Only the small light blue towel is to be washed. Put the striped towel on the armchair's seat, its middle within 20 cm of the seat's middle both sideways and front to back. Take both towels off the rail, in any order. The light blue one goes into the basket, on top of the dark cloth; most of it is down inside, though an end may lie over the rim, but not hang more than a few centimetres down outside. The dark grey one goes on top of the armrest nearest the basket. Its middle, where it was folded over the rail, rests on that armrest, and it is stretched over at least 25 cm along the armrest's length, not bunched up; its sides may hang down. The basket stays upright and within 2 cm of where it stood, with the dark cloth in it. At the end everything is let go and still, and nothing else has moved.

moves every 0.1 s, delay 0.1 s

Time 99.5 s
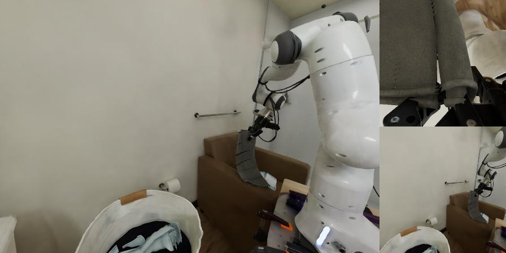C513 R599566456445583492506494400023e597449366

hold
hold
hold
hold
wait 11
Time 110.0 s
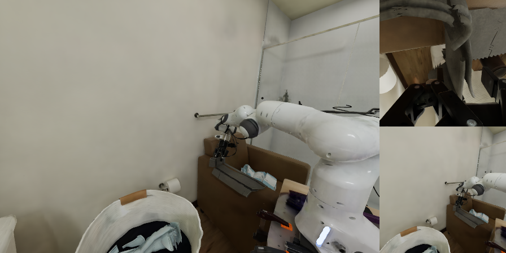C513 R560626493469586460552481417053e588524409

R482489525514498499500
R483475520515497498512
R488463513514496496512
R497447502513496495528
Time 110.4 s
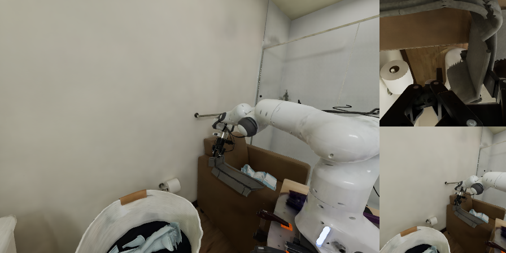C513 R555621503472592474552492415064e584519407

R504435494512496494519
R512431481511496493523
R517432469509496492515
R522437456507497491507
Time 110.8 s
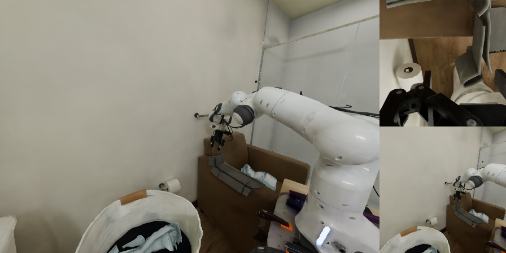C513 R555601507480597487554500416089e575501400

R526442447506497491500
R528446442505497491500e489414440
R529447439505497491500e497418438
R528447438505497492500
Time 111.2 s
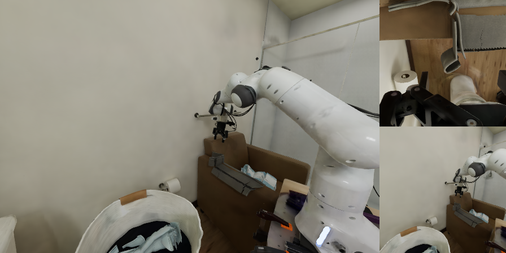C513 R562583498493600495555500417088e569480387

R527447438505498492500
R517464450503499496500
R508482461
R505497473
